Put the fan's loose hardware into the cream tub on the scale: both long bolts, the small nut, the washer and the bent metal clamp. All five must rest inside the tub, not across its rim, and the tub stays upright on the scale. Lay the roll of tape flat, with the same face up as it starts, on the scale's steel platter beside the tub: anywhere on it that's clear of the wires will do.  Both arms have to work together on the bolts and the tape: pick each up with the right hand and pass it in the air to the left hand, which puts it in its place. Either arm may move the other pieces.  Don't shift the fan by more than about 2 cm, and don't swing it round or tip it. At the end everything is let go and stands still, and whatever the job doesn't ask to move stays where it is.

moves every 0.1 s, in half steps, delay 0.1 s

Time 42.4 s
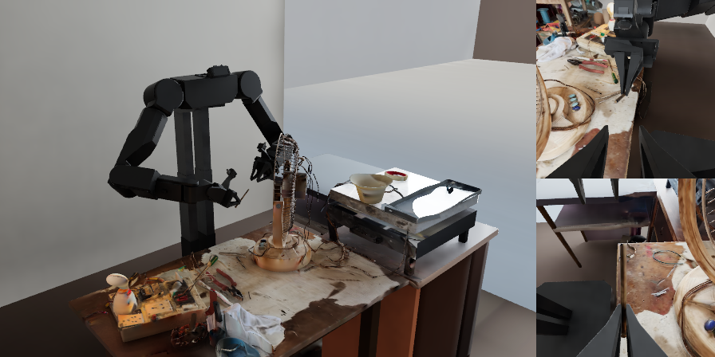C520 R471686692560550563571503430004e369651666 L482672706444542429422501562030e524664815

R521488516501478490497 L471530454
R510494506498488496497 L490520472
R510496504 L499512483
R507492504 L505508488
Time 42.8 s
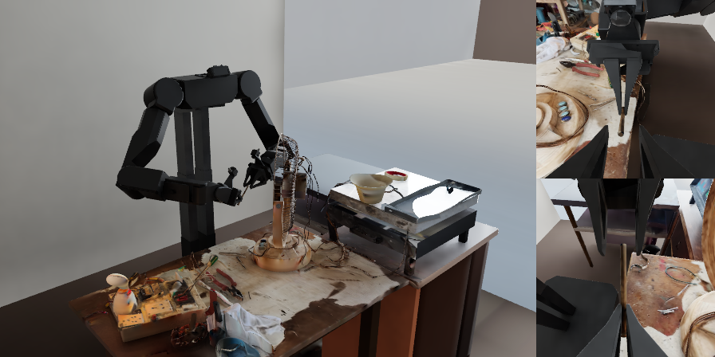C520 R473685693555548568577501437004e375651664 L478675701443542429422500562030e521668809

R508492507 L506508490
R508492507 L505506491
R508492507 L504506490
R506492505 L501506493
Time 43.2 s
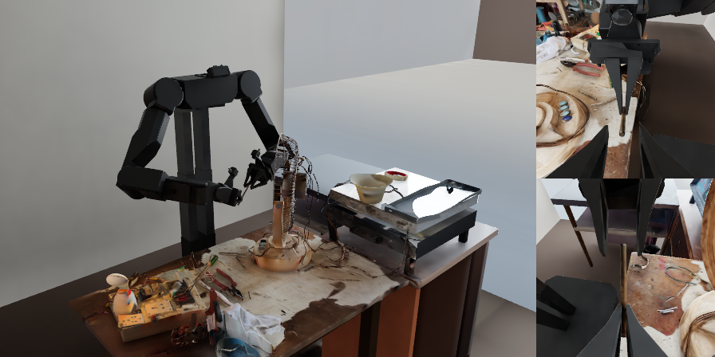C520 R473685693555548568577501437004e376651664 L479675701443542429422500562030e521667809

R505494504 L498504496
R502498501
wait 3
L497504495
L492510491
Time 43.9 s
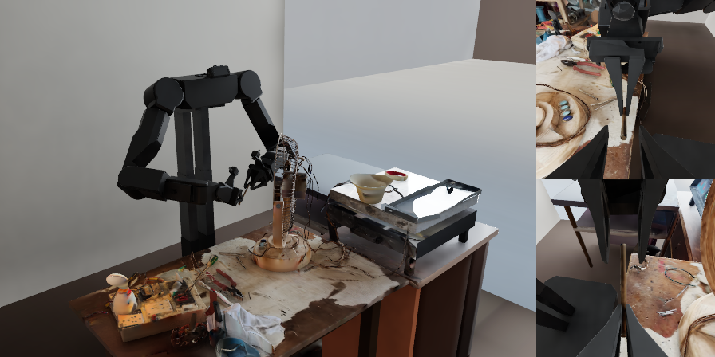C520 R474685693555548569578501437004e376651664 L479676700444543429422500562030e521668808

L491510489
L491506492
L497504495500502500487
L500502497500502500487
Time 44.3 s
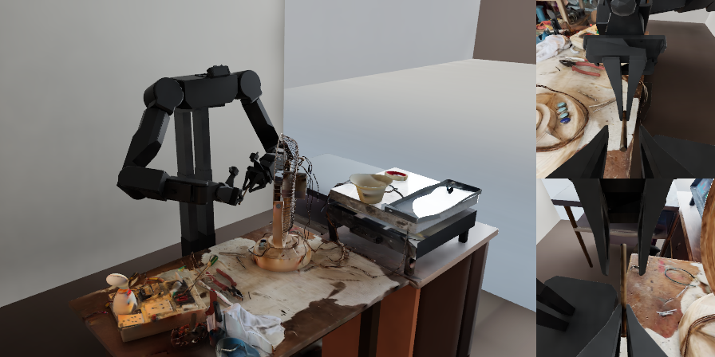C520 R474685693555548569578501437004e376651664 L477678698444542429422500562027e520669806

L501502498500500500476
L499500502500500500484
hold
hold
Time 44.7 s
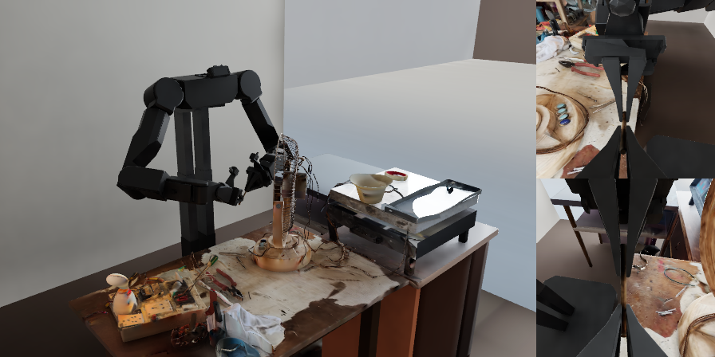C520 R474685693555548568578501437004e376651664 L477678698443542429422500563005e520669806

hold
hold
R500498503500500500521
R500500503500500500521
R500498503501500498515
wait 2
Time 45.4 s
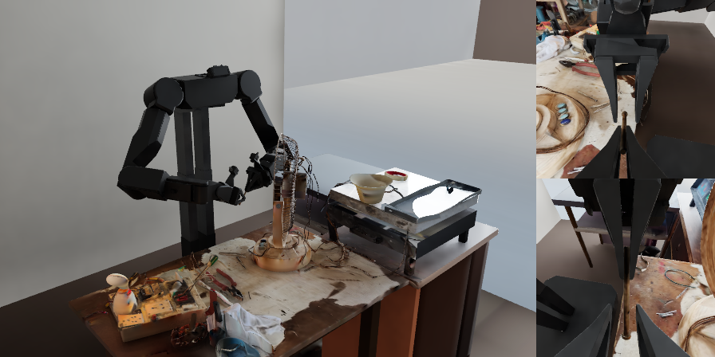C520 R474684694555547569578500438024e376651663 L477678698443542429422500563004e520669806

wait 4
R486492482
R474482469
R464490450495520509500 L511486512
R460498436490540518500 L521472524
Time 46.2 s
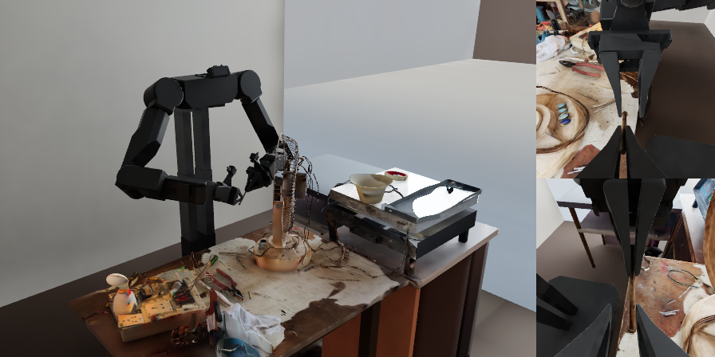C520 R472683689558549565574502433024e372649663 L477678698443543430422499563004e521667808

R455508460491540519500 L555458543503486497496
R459520483493538520500 L593458555507472492496
R470518489493540517500 L609458564508466491496
R471516488491542516500 L615462563511462491496
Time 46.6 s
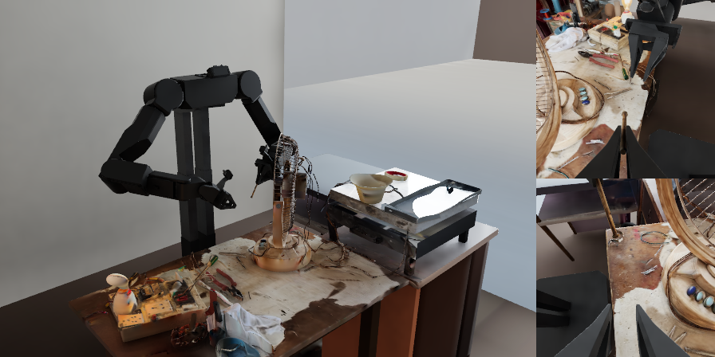C520 R466687681566561543551506414024e360645665 L491672705454547425414499551004e524663816

R465522482493548520500 L620458552509458492496
R466524481493550523500 L622458543511456494496
R468524482496552523500 L620448518508456497496
R473524482499552523500 L620438496504454495496
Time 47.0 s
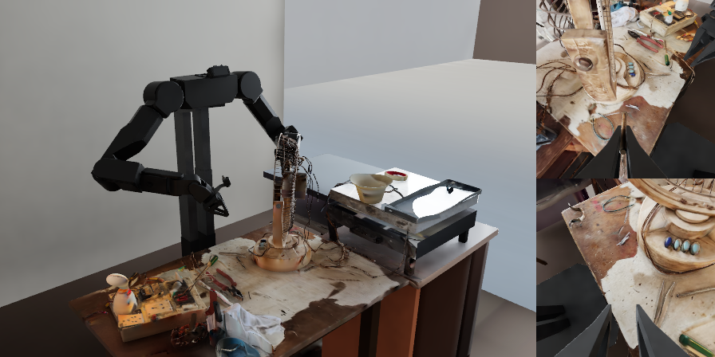C520 R458695673563577508507505400024e352649674 L520665715486558420401498516004e528657826

R480526490504552522500 L612428463498456496496
R482526487506554521500 L605414438493458496496
R481526486508554521500 L597418423493460499496
R480530483513554522500 L600428423499458502496
